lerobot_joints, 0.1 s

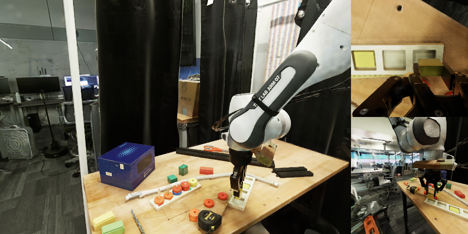R joints -12 -6 0 -153 1 148 -26, 402 -88 58, -2 -1 -100, -23 97 0, 32. Camera 134 472 482, 70 -67 -25, -70 -72 -2
{"j1.pos": -12.5, "j2.pos": -5.8, "j3.pos": 0.4, "j4.pos": -153.4, "j5.pos": 0.8, "j6.pos": 147.6, "j7.pos": -26.1, "grip.pos": 39}

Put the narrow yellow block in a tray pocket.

{"j1.pos": -12.5, "j2.pos": -6.3, "j3.pos": -0.2, "j4.pos": -154.1, "j5.pos": 2.2, "j6.pos": 149.2, "j7.pos": -27.6, "grip.pos": 0}
